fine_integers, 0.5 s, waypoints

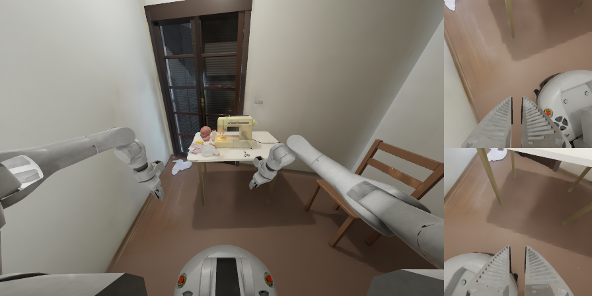R 451 -179 23, 38 15 -91, 36 -93 -1, 30. L 371 366 25, 16 -5 -99, -34 -94 -1, 19. Base. Camera -124 24 592, 89 -1 -46, -1 -100 0
45131,-17893,2309,-29460,-5447,-6213,2953,37081,36625,2473,30646,-5414,2634,1861,0,0,0

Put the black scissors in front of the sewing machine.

45155,-18188,4675,-29718,-5293,-5700,3008,36798,38596,4773,30685,-5813,1826,1840,0,0,1
